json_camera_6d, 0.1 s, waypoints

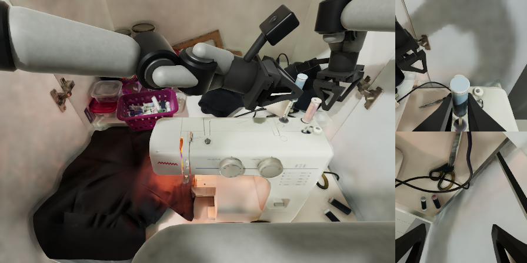R 372 -81 536, 15 85 51, 81 -40 43, 70. L 175 -75 355, 96 19 21, 0 72 -69, 15. Base. Camera 558, -1 -69 -72
{"right": {"position": [0.372, -0.081, 0.536], "rotation": [-0.564, -0.354, 0.746, 0.812, -0.399, 0.425], "gripper": 0.070}, "left": {"position": [0.175, -0.075, 0.355], "rotation": [0.285, -0.663, -0.692, 0.004, 0.723, -0.691], "gripper": 0.015}, "base": [0.000, 0.000, 0.000]}

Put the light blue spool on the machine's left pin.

{"right": {"position": [0.372, -0.081, 0.536], "rotation": [-0.565, -0.354, 0.745, 0.812, -0.401, 0.425], "gripper": 0.070}, "left": {"position": [0.175, -0.070, 0.360], "rotation": [0.283, -0.671, -0.685, 0.009, 0.716, -0.698], "gripper": 0.000}, "base": [0.000, 0.000, 0.000]}
